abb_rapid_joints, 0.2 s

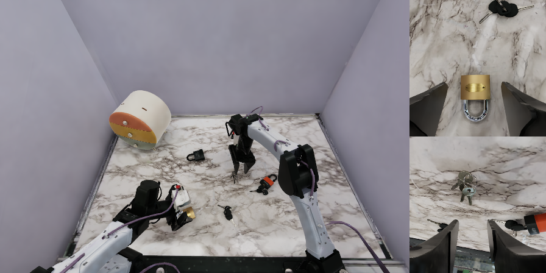R joints 26 137 124 -77 -8 15, 371 -89 57, -8 12 -99, 17 -98 -13, 40. L joints -21 53 16 -2 40 30, 194 134 66, 34 -81 -49, -93 -37 -4, 74. Camera -106 35 824, 66 3 -75, 1 -100 -3
T_ROB_R: MoveAbsJ [25.5,137.2,123.8,-77.1,-7.9,15.3], vmax, fine, tool0;
T_ROB_R: g_MoveTo 39.6;
T_ROB_L: MoveAbsJ [-21.1,53.5,16.2,-1.5,39.8,29.7], vmax, fine, tool0;
T_ROB_L: g_MoveTo 74.0;

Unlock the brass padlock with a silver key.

T_ROB_R: MoveAbsJ [27.4,139.0,127.9,-77.7,-7.0,13.8], vmax, fine, tool0;
T_ROB_R: g_MoveTo 38.6;
T_ROB_L: MoveAbsJ [-21.1,53.9,15.7,-0.2,39.6,29.5], vmax, fine, tool0;
T_ROB_L: g_MoveTo 74.2;
